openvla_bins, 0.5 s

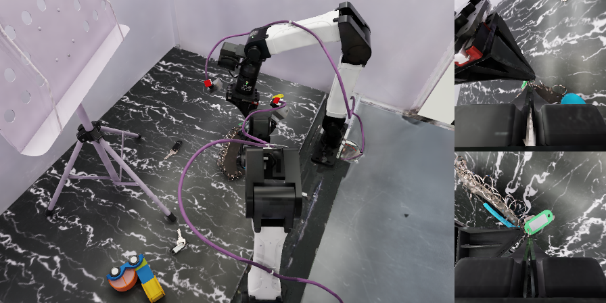R 65 -106 1021, -22 78 59, 7 -59 81, 2. L 66 -83 1012, 3 -52 85, 77 55 31, 2. Camera 844, 0 -62 -79

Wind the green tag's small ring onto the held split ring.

127 128 128 128 127 127 0 128 128 128 128 128 129 0
